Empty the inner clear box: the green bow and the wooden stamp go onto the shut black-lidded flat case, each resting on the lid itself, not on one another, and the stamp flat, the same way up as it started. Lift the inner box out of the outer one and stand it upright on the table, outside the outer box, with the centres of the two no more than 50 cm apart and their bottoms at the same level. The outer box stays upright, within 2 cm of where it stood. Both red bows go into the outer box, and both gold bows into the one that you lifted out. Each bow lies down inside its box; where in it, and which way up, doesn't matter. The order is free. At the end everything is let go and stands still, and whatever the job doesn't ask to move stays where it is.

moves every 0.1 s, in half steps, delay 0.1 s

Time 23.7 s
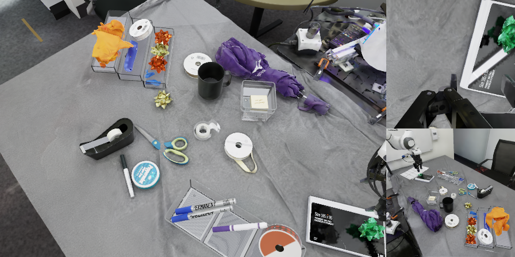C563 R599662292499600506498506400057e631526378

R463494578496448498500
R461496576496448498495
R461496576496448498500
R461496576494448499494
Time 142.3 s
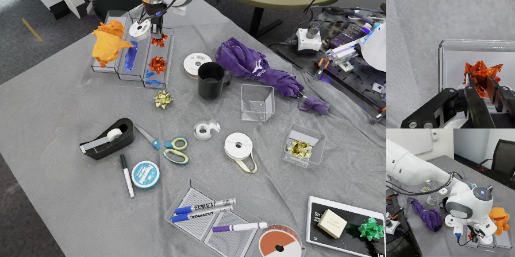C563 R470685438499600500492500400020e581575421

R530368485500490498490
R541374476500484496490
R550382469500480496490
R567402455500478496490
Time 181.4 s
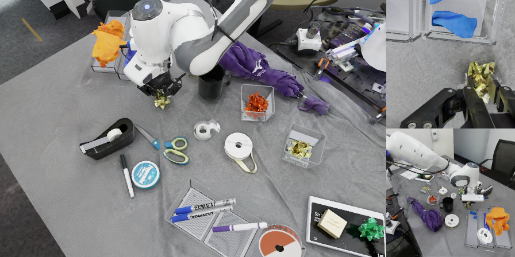C563 R475692375499600499600501501017e581574401

R526412505502500498483
R530390505502500496484
R538378502501498494484
R548372499501496492484
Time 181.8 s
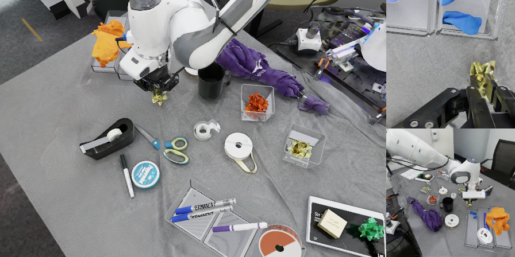C563 R473682375496600500600504502016e582570401

R561376493501492490490
R572382488501490490490
R591398480499488490490
R607414476499488490490
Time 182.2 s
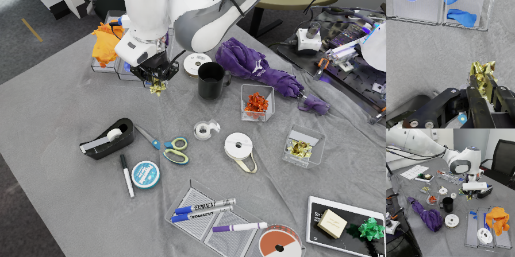C563 R475668372496600500600504505016e586560401

R626434474501488490490
R636448473501490490490
R638460471501490492490
R638468471500492496490
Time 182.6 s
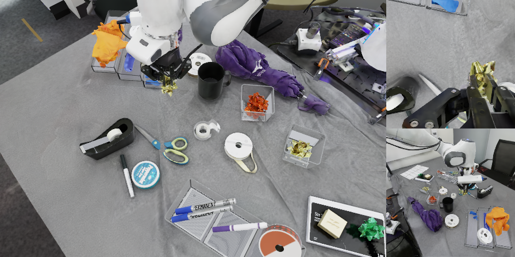C563 R486662366499600500599501511016e591550401

R638472471500492496490
R640474473500494498490
R640474473500496498490
R638474473500496498490
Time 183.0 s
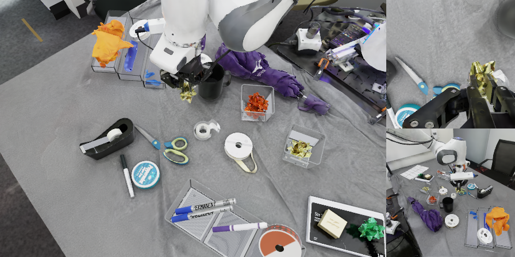C563 R499662360499600499599501516015e598542400

R638474475502496498490
R638476475502496498490
R636476475502496498490
R635476477502496498490
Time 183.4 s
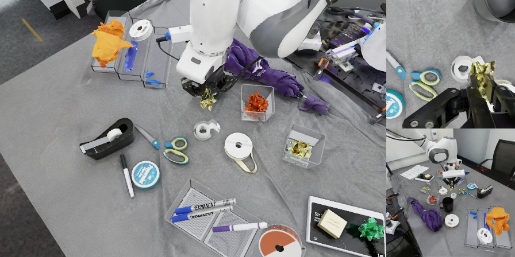C563 R513662354500600499598501520015e604536399

R633476479502496498490
R633478479502496498490
R633478481502496500490
R631478481502496500490
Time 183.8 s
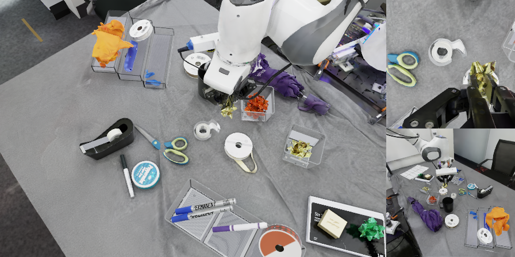C563 R526662348500600499597500524015e611530398

R631478483502496500490
R631478483502496500490
R629480484502496500490
R628482486504496500490
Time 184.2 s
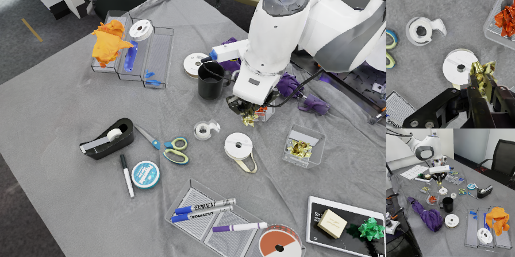C563 R539661341500600498596500528015e617526396

R628482488504496500490
R626482488
R626484490504498500490
R624484492504498502490
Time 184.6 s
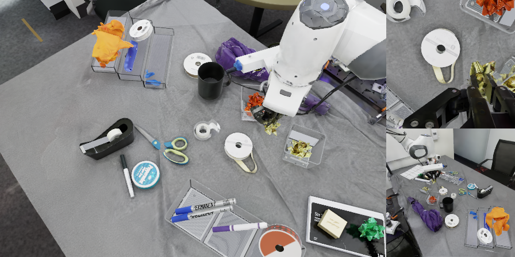C563 R553661335501600498595500532015e624523395

R621490494504496502490
R619494495
R594494507
R583502511504498502490
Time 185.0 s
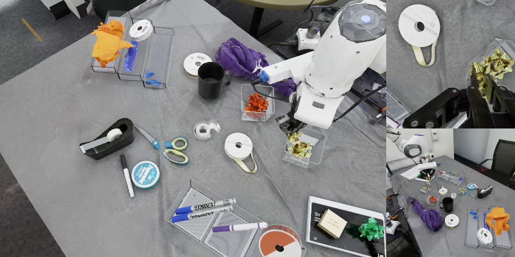C563 R566662329501600498594500535015e629521394

R573508514504498502490
R569512516504498502490
R560508519
R550512520506498503490
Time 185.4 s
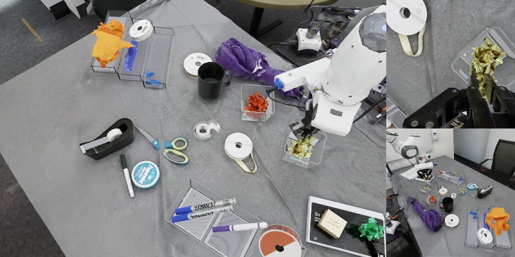C563 R573664327501600497593500537015e630521393

R540514523506498503490
R534518524506500503490
R532520524
R530522523506500501490
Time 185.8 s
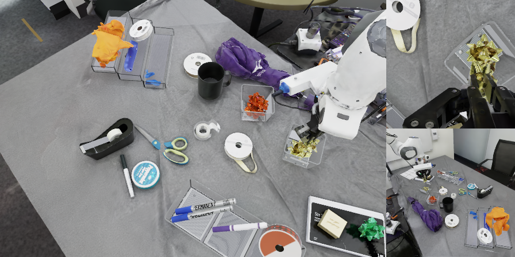C563 R575666326501600498592500538014e630521392

R528522523
R528520523
R526516523
R524510523
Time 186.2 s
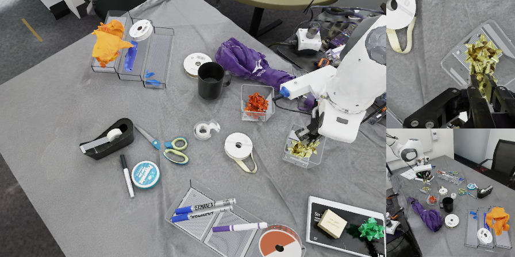C563 R576669326501600498592500539014e628522391

R522504523
R519500524
R519500524
R518498522
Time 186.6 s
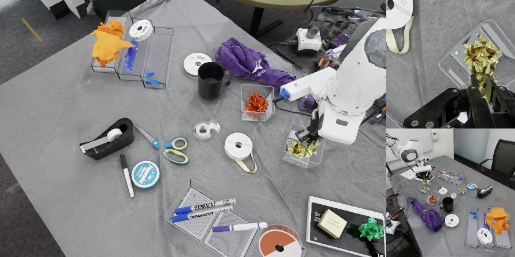C563 R577671327501600499592499539014e627522391

R514494518
R507490513
R501490508
R500492504
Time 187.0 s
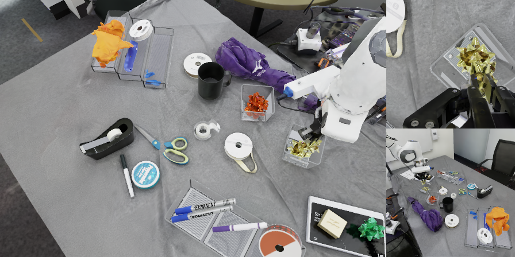C563 R579670329501600500592499538014e629522391

R500496502
hold
hold
hold
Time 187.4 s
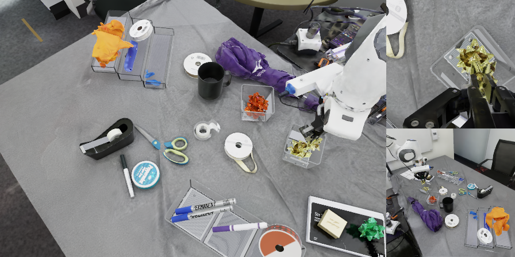C563 R579670329500600500592500538014e630521392

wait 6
R496524496
R494542495500502498490
R493556493498504500490
R493560489
R493556487
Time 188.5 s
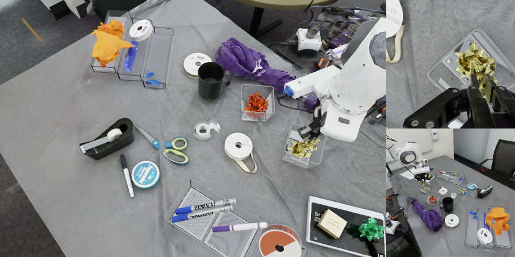C563 R579675330500600501593500537014e626523390

R491540487
R491530487
R489524487
R491522487
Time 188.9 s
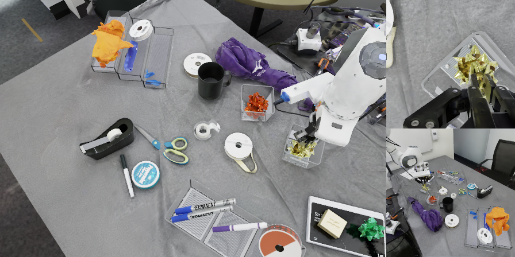C563 R580680331500600500593499537013e622526388

R493524487
R493524489
R493524489
R493520489
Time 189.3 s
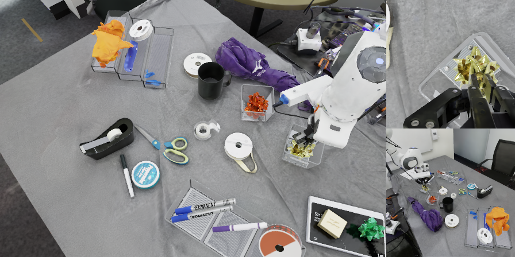C563 R580683331500600500593500537013e620527387

R491516489498502500540
R491512489498502500540
R491508489500502500540
R493508489500500500540
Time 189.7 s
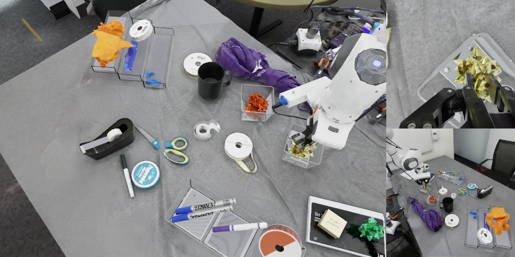C563 R580684331500600500593500536033e619528387

R493506489500500500538
R493506491498500500528
R495504493500500500519
R496502498500500500509
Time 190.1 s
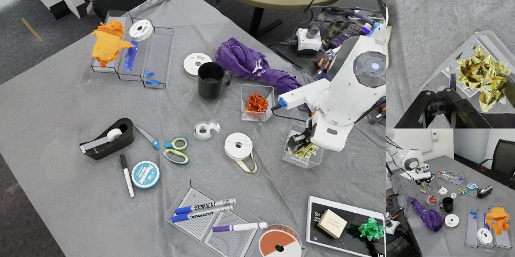C563 R579685329500600500593500536071e618529386

hold
hold
hold
hold
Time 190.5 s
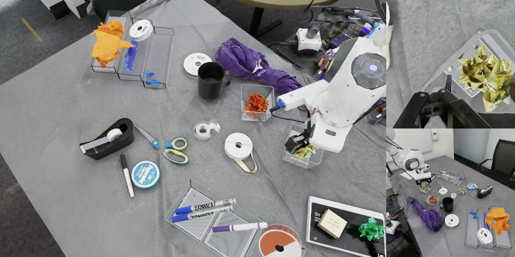C563 R579685329500600500593500536071e618529386

hold
hold
hold
hold
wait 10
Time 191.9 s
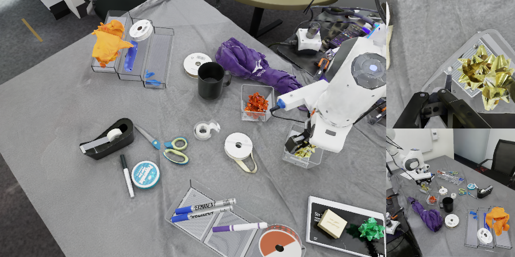C563 R579685329500600500593500536071e618529386

hold
hold
hold
R505482507
